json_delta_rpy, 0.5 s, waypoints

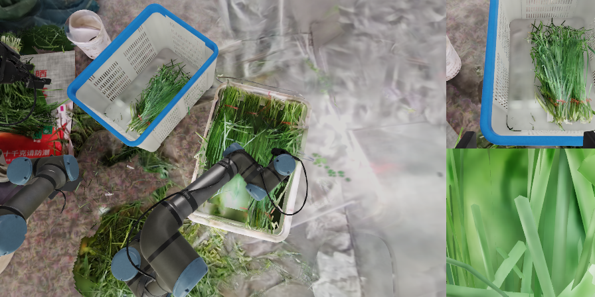R 650 -548 298, 0 0 -100, 28 -96 0, 88. L 371 356 628, 49 2 -87, 0 -100 -2, 87. Camera 398 -472 1537, 17 14 -98, 61 -79 0

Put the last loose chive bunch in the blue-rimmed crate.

{"right": {"position": {"x": 0.3, "y": 0.6, "z": -4.8}, "rotation": {"roll": 0.1, "pitch": 0.3, "yaw": -0.5}, "grip": 0.51}}
